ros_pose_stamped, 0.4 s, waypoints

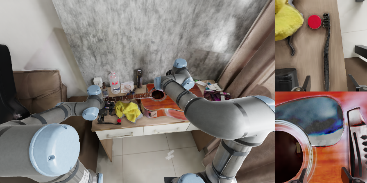R 617 -316 154, 9 1 -100, 3 -100 -1, 59. L 433 186 74, 0 0 -100, -100 1 0, 62. Camera -86 -65 930, 68 0 -73, 1 -100 0
right_pose: {position: {x: 0.6167, y: -0.3163, z: 0.1539}, orientation: {x: -0.999, y: -0.014, z: -0.044, w: 0.003}}
right_gripper: {position: 0.0589}
left_pose: {position: {x: 0.4326, y: 0.1857, z: 0.0737}, orientation: {x: 0.704, y: -0.710, z: 0.001, w: 0.001}}
left_gripper: {position: 0.0621}

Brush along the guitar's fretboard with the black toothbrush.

right_pose: {position: {x: 0.6175, y: -0.3172, z: 0.1465}, orientation: {x: -0.999, y: -0.014, z: -0.044, w: 0.003}}
right_gripper: {position: 0.0067}
left_pose: {position: {x: 0.4343, y: 0.1784, z: 0.0501}, orientation: {x: 0.704, y: -0.710, z: 0.001, w: 0.001}}
left_gripper: {position: 0.0334}
